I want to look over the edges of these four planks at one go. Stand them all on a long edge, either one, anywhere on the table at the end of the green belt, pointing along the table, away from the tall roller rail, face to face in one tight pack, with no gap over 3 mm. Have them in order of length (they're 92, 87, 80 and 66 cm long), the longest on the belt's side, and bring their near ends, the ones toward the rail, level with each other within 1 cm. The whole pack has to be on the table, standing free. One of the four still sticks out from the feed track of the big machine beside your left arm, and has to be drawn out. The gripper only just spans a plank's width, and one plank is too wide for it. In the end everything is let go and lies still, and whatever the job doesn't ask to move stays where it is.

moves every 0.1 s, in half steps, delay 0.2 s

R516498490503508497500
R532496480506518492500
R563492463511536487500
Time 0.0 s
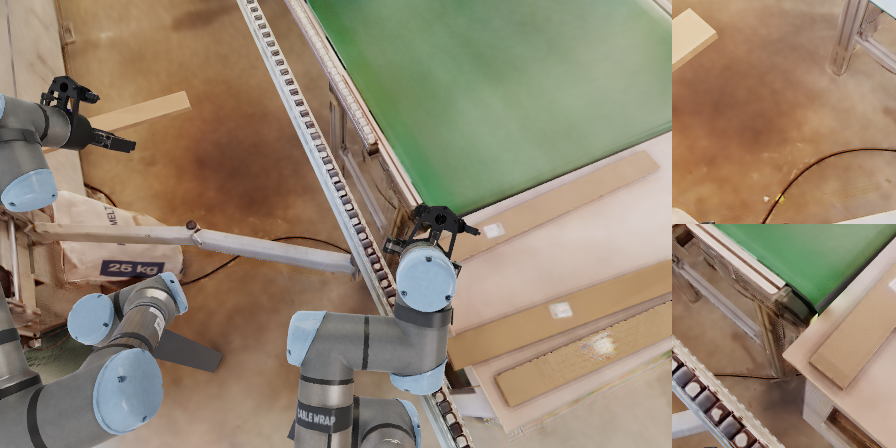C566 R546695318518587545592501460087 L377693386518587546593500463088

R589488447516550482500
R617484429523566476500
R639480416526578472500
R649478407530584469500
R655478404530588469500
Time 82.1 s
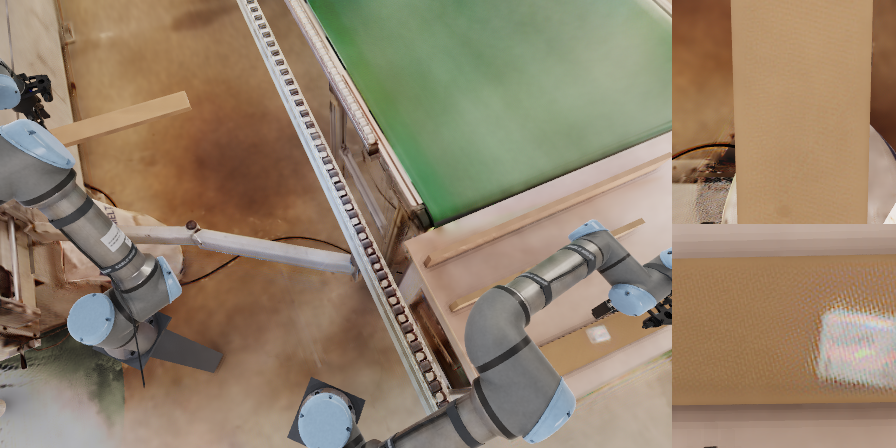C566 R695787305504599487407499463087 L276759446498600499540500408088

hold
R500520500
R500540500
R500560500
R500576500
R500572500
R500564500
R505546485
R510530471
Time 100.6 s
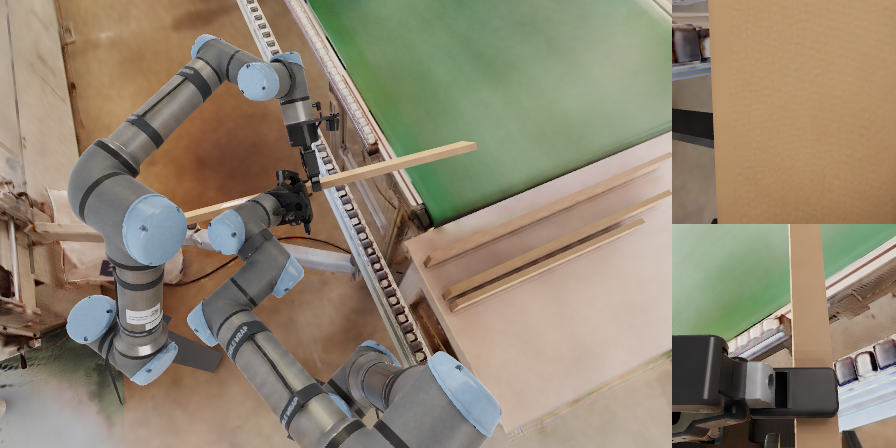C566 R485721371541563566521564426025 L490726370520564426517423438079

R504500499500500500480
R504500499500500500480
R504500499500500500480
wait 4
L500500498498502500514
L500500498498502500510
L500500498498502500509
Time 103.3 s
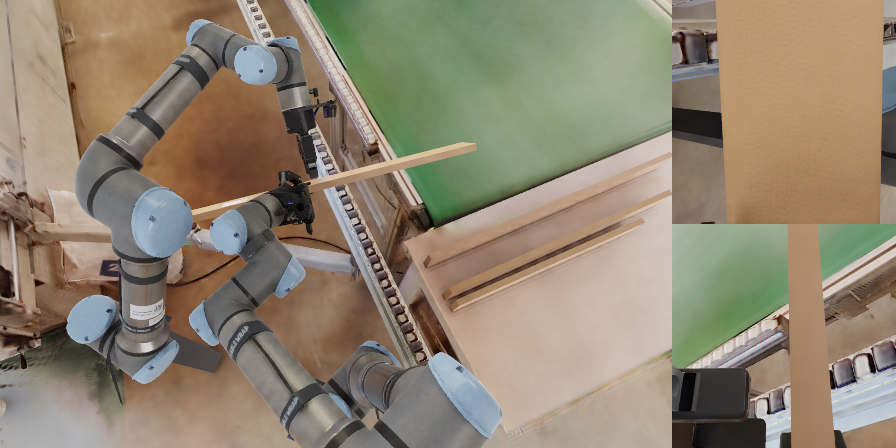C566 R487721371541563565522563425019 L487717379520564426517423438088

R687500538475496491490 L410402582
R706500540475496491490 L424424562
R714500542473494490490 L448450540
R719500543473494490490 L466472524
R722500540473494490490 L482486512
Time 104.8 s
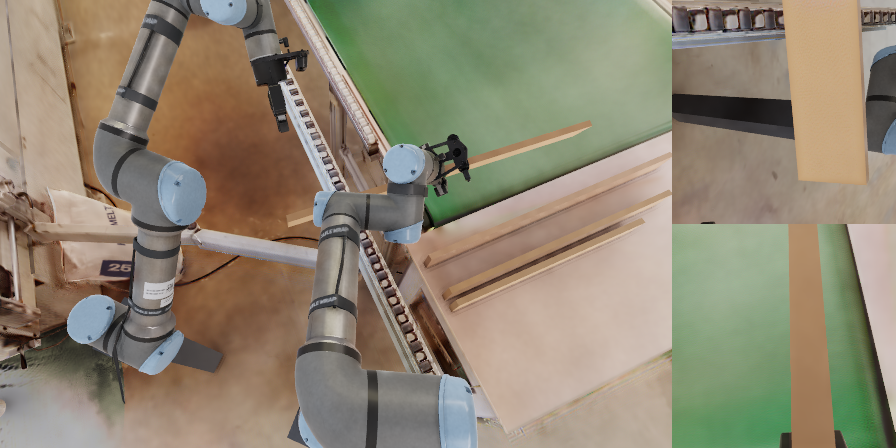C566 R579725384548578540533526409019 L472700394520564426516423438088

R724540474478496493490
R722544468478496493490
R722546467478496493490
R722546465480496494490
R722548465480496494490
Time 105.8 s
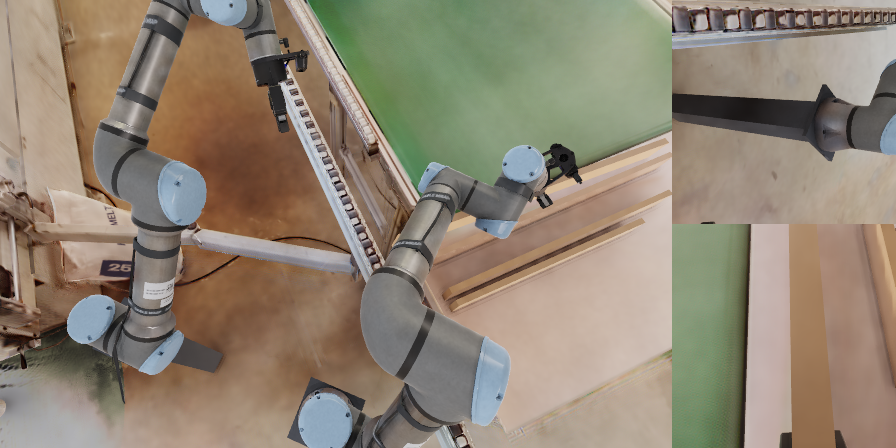C566 R644739375552582524538503408019 L472700394520564426517423438088

R634676493
R620690498
R611696500
R597682501
R584666500
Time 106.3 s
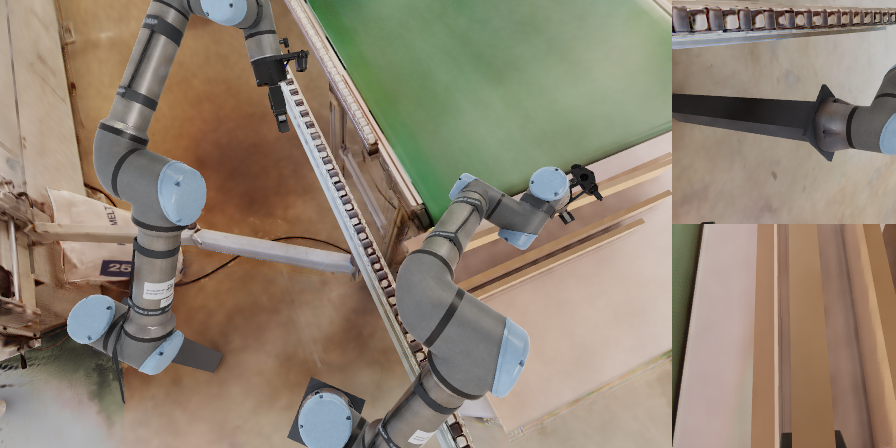C566 R666764374553582522539500408019 L472700394520564426517423438088

R562630501
R541598501
R525564501
R512538499
R506522501
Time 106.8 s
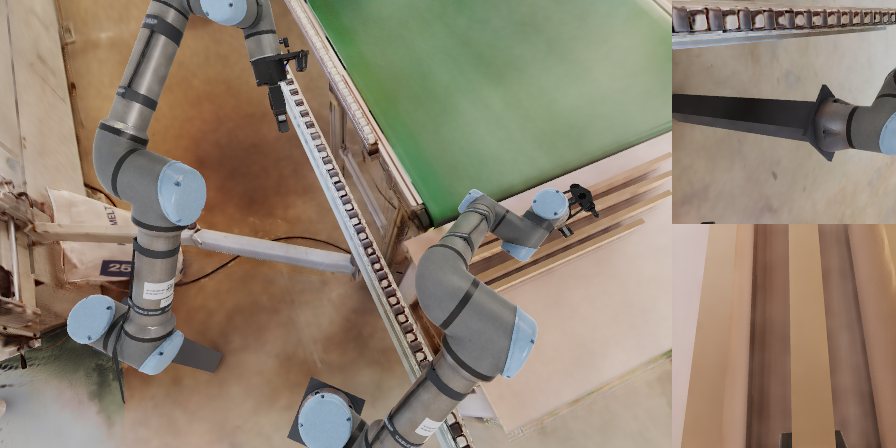C566 R676784374553582522539500408019 L472700394520564426517423438088

R504512499
R502506500
R502506500
R500506500
R500506500
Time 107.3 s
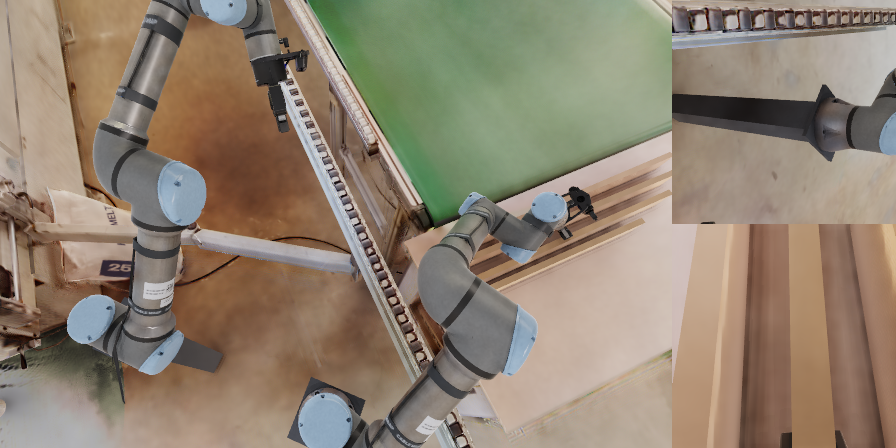C566 R677786374553582522539500408019 L472700394520564426517423438088

R500506498
R498506498
R498506498
R490498494
R484492491
R483498489
R481506490
R487504495
R489504498
R491504498
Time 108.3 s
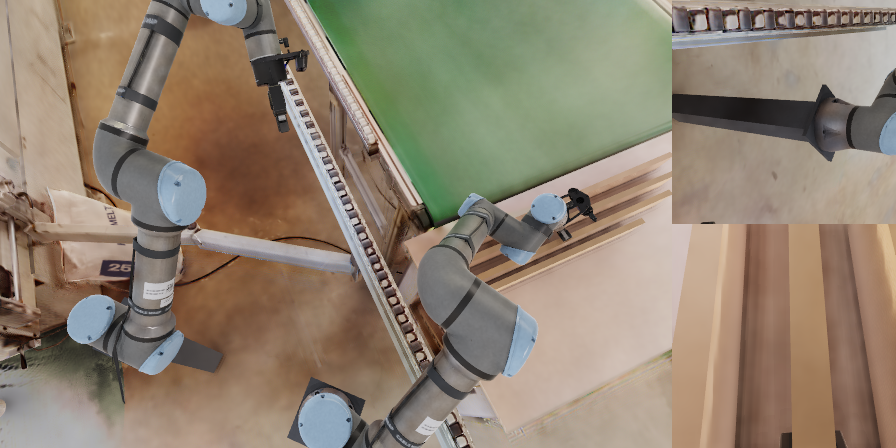C566 R676786373553582522539500408019 L472700394520564426517423438088

R492504500
R492504500
R492504500
R492504500
R494504499
R496500501498500502514
R498496500498500502507
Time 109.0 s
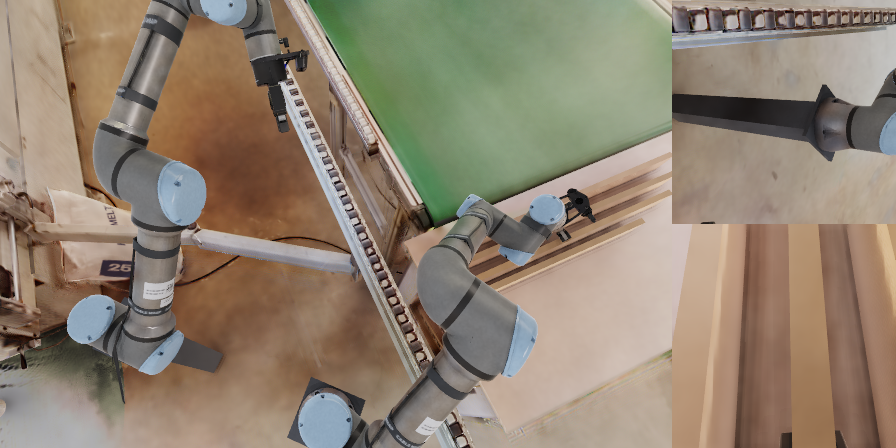C566 R675786373553582522539500408019 L472700394520564426516423438088

R498468500498500502507
R498438500498500500507
R500386498500502502507
R502336498
R505352468508520517500
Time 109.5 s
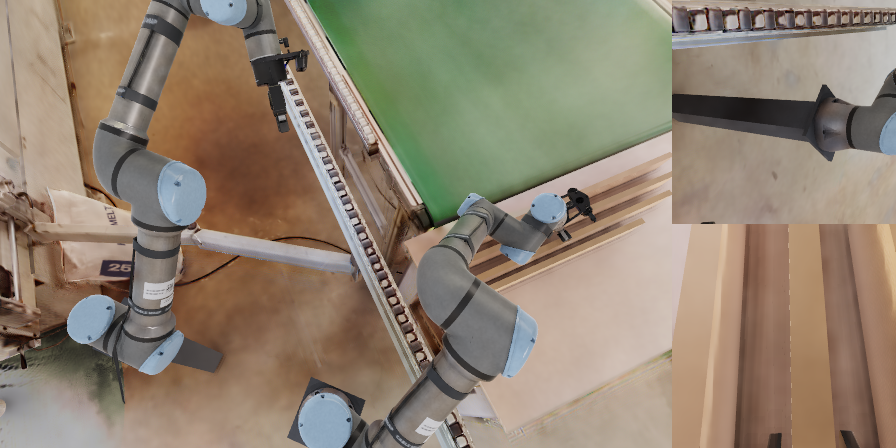C566 R675783373552583521539499408026 L472700394520564426516423438088

R509380439513538530500
R512424407521558547500
R513458386525572558500
R514480372527580566500
R515492365528584570500
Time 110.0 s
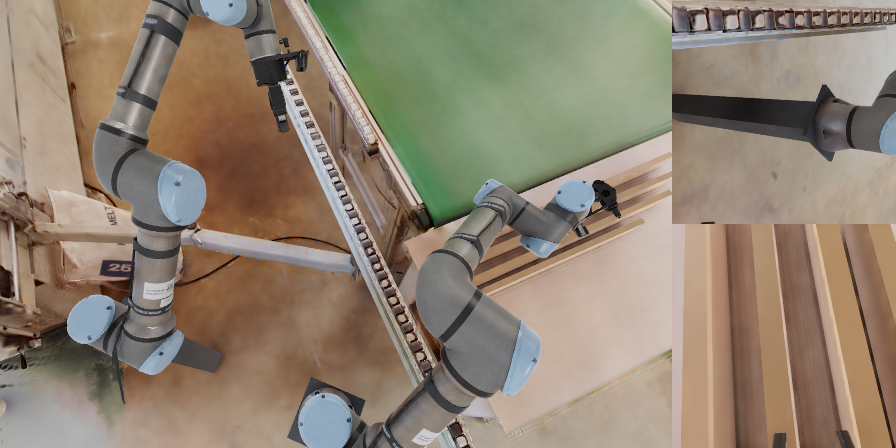C566 R676767365544588518522509403026 L472700394520564426516423438088

R516498361528586572500
R516500361528588572500
R514510364529588573500
R513514368529590573500
R507542396529590573540
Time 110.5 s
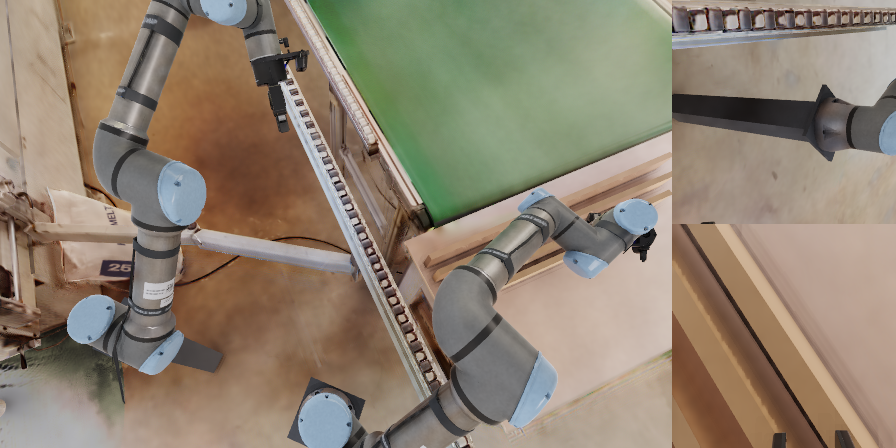C566 R679766345517597519473523406026 L472700394520564426516423438088

R503568423529590573540
R494606464528586572540
R485636499528584570540
R482640520524574562540
R482636531522566554539
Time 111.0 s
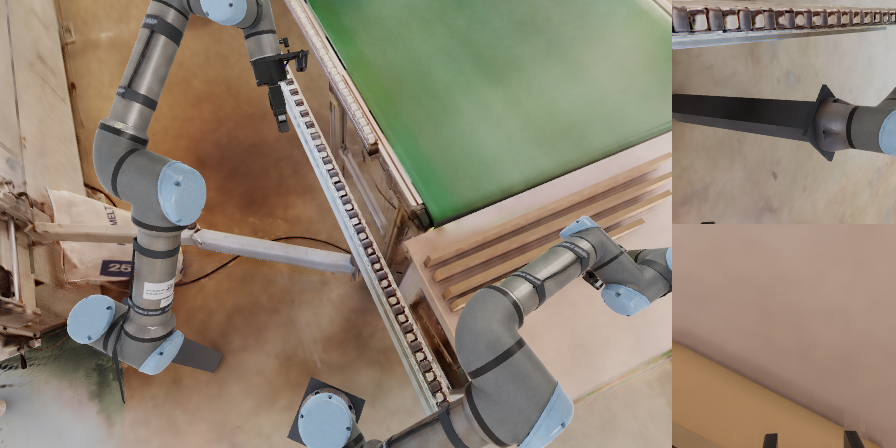C566 R680777333492595531427516433048 L472700394520564426516423438088

R486608528517550541525
R489582523513538532521
R491554514507524521517
R494532508505514513507
R495516505502508508500
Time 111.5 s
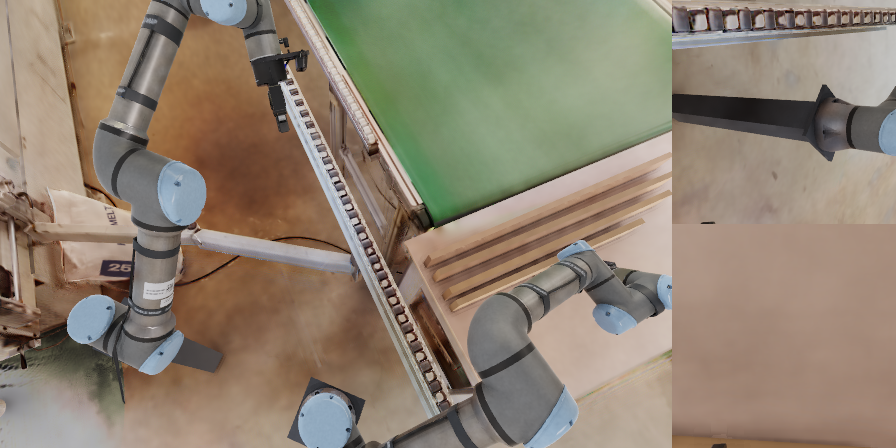C566 R678794337481587545409502458087 L472700394520564426516423438088

R497508503
R498504500
hold
hold
hold
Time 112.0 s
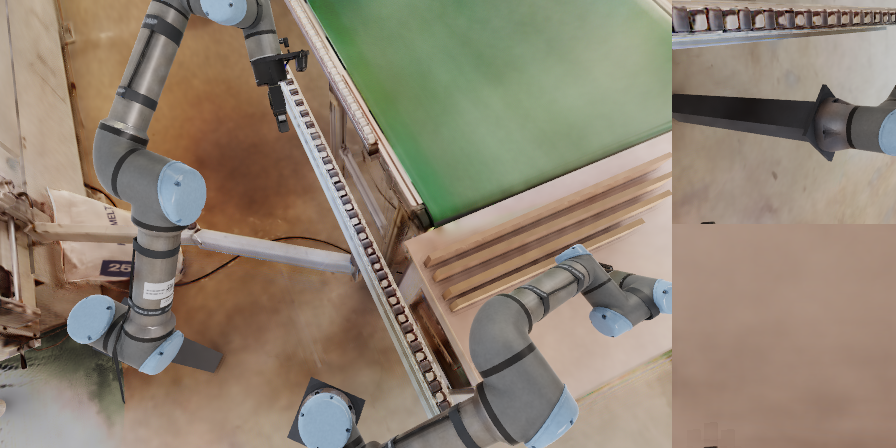C566 R677796337479586546408499461087 L472700394520564426516423438088

hold
R493506516
R486514530
R481514543
R475512555
R474508559
R473504561
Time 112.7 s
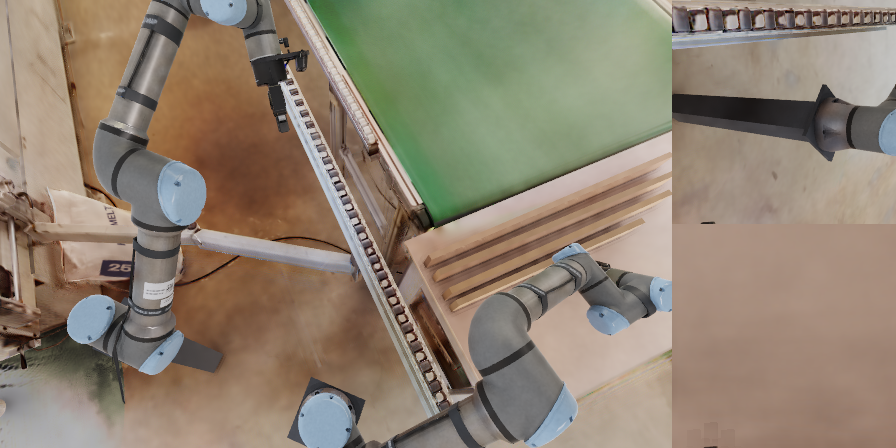C566 R676797340480586546408499461087 L472700394520564426516423438088

R473502563
R473502563
R473502563
R473500563
R471500564
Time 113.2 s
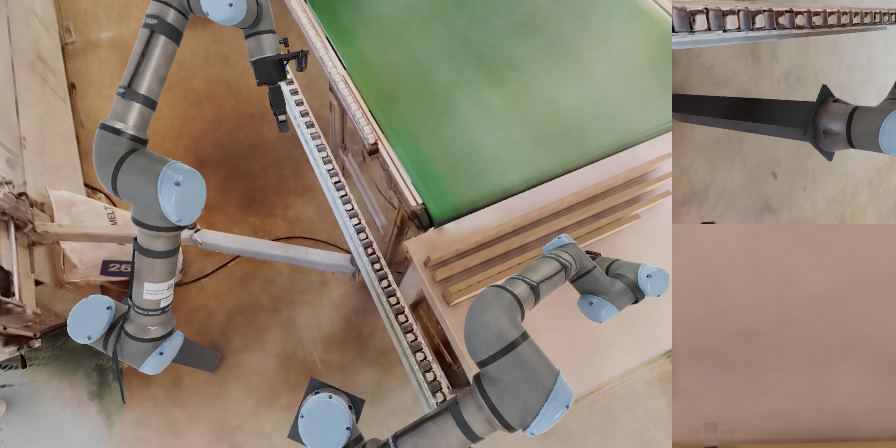C566 R672798349480586546408499461087 L472700394520564426516423438088

R472498566
R472498566
R474498565
R474498565
R474498565
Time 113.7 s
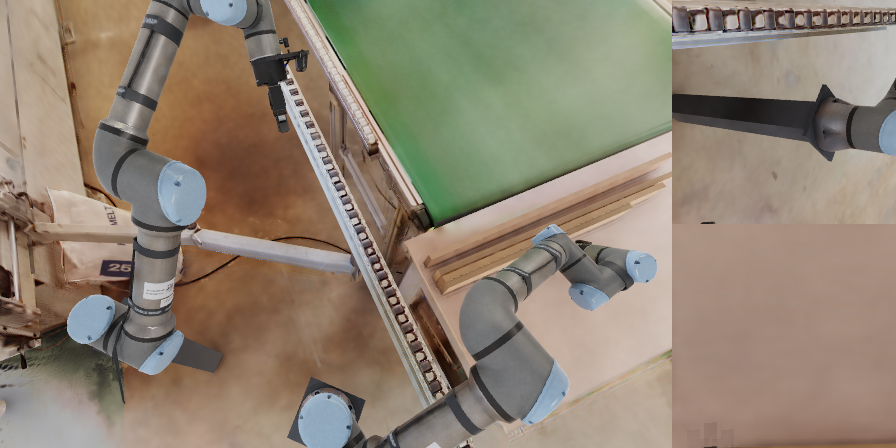C566 R668798358479586546408499461087 L472700394520564426516423438088

R473498563
R476496559
R481498545
R487498532
R492498520
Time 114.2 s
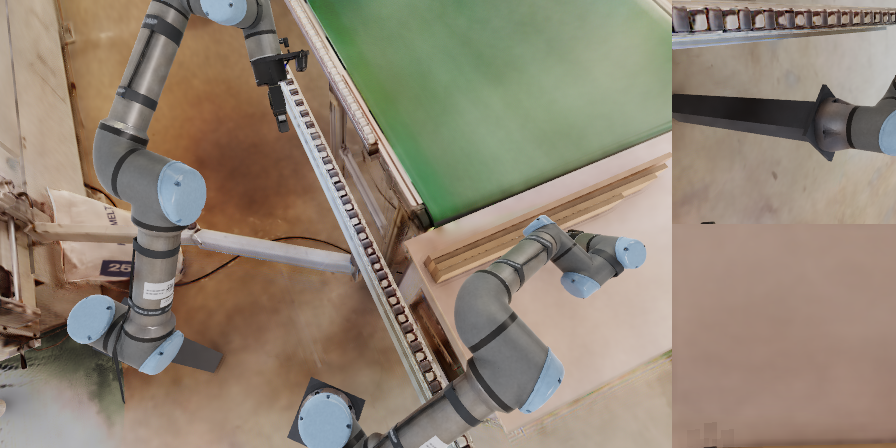C566 R665798366479586546408499461087 L472700394520564426516423438088

R495498513
R496498511
R496498509
R497498507
R497498507
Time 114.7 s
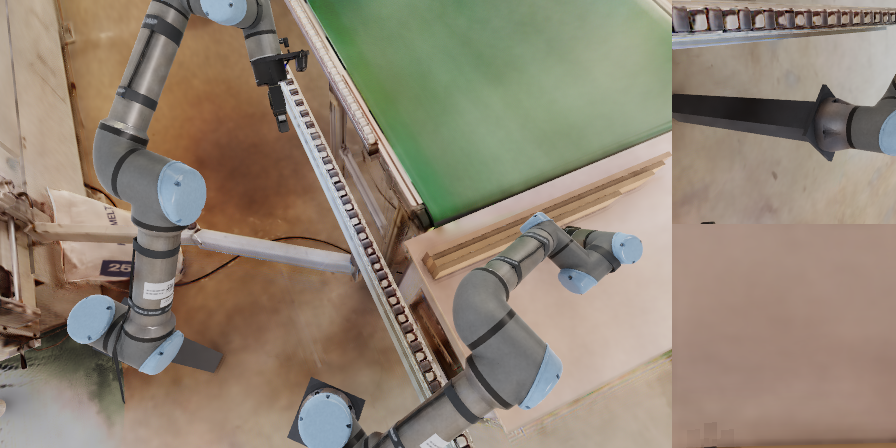C566 R664798368480586546408499461087 L472700394520564426516423438088

R497498507
R502480489
R506460472498498498500
R490418463490498494500
R475378454481498490500
R447346455472500486500
R421328460466500485500
R385338473464500484500
R356352481464500484500
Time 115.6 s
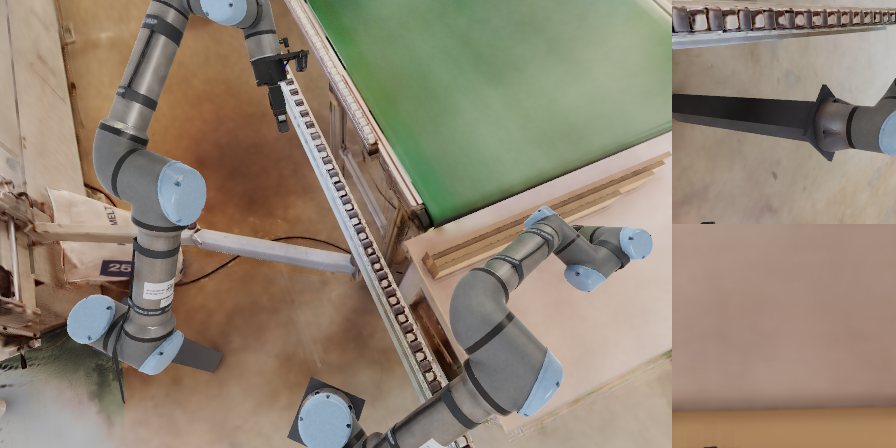C566 R661783362483591538408499461087 L472700394520564426516423438088

R327386496466498485500
R307414508468498485500
R294438515470498486500
R287452521472500486500
R284460524472500486500
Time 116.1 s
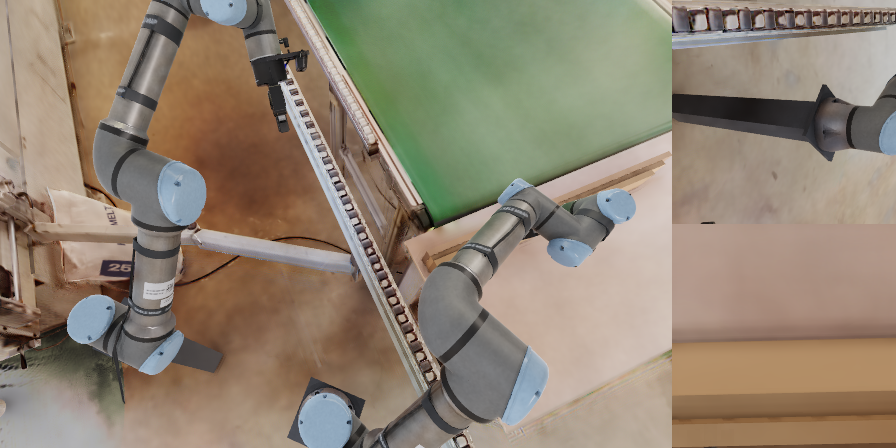C566 R637765361490597521408498461087 L472700394520564426516423438088

R282462526472500486500
R292464524475500487500
R302468522475498489500
R340472518481498490500
R374478514484498493500
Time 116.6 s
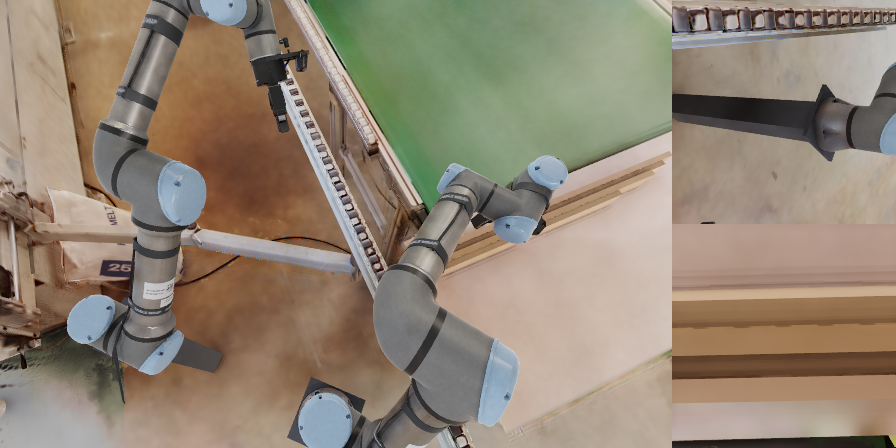C566 R605760365496600507408499461087 L472700394520564426516423438088

R418484508490500494500
R450488505495500497500
R474492504
R486494503
R494494501
